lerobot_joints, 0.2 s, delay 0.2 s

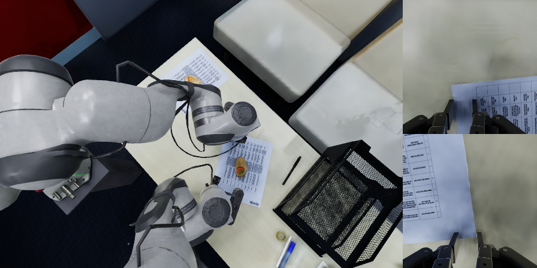R joints 60 9 -28 -166 50 175 52, 306 -196 14, 3 1 -100, -94 -34 -4, 28. L joints -36 42 -3 -100 1 142 -59, 523 -105 14, 1 -2 -100, 34 -94 2, 29. Camera 340 -113 852, 14 12 -98, 67 -75 0
{"right_j1.pos": 60.0, "right_j2.pos": 8.6, "right_j3.pos": -28.1, "right_j4.pos": -166.3, "right_j5.pos": 50.0, "right_j6.pos": 174.7, "right_j7.pos": 52.0, "right_grip.pos": 32, "left_j1.pos": -35.5, "left_j2.pos": 41.6, "left_j3.pos": -2.6, "left_j4.pos": -100.0, "left_j5.pos": 1.1, "left_j6.pos": 141.9, "left_j7.pos": -59.2, "left_grip.pos": 33}

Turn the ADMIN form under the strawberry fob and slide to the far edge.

{"right_j1.pos": 61.5, "right_j2.pos": 8.8, "right_j3.pos": -29.2, "right_j4.pos": -166.3, "right_j5.pos": 49.7, "right_j6.pos": 174.8, "right_j7.pos": 57.9, "right_grip.pos": 32, "left_j1.pos": -35.5, "left_j2.pos": 44.6, "left_j3.pos": -3.8, "left_j4.pos": -94.8, "left_j5.pos": 2.5, "left_j6.pos": 139.9, "left_j7.pos": -55.4, "left_grip.pos": 32}
